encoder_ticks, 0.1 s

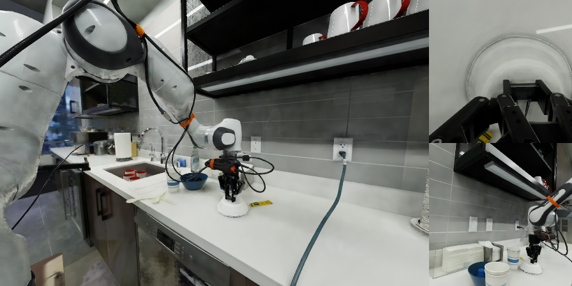R joints -12 20 4 -112 -3 132 -2, 602 -89 58, -1 -1 -100, 6 100 -1, 32. Camera 111 -438 359, 74 67 -9, 67 -74 0
1906,2275,2097,770,2009,3549,2027,32

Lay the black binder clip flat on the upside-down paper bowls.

1903,2285,2101,781,2022,3551,2006,50
